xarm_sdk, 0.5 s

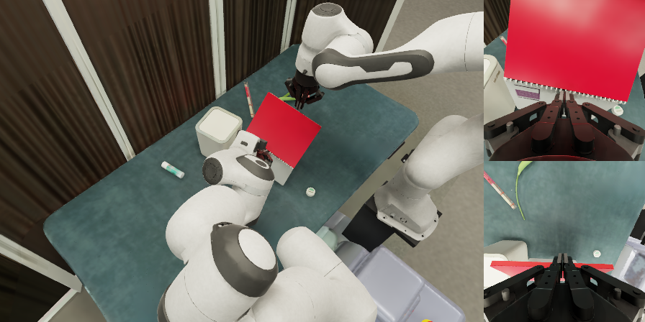R 402 -129 300, 2 5 -100, -96 -29 -3, 1. L 401 28 174, 14 -74 -66, -96 -25 8, 1. Camera 1 499 1107, 39 -36 -85, -68 -74 0
right.set_servo_cartesian([402.5, -128.8, 299.8, -178.3, 2.6, -73.2])
right.set_gripper_position(12)
left.set_servo_cartesian([401.2, 28.0, 173.9, 173.0, -48.2, -70.1])
left.set_gripper_position(13)

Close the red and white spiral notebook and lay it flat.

right.set_servo_cartesian([402.0, -125.0, 296.8, -179.9, 2.2, -72.8])
right.set_gripper_position(1)
left.set_servo_cartesian([401.8, 25.8, 176.9, 172.9, -48.5, -70.0])
left.set_gripper_position(0)
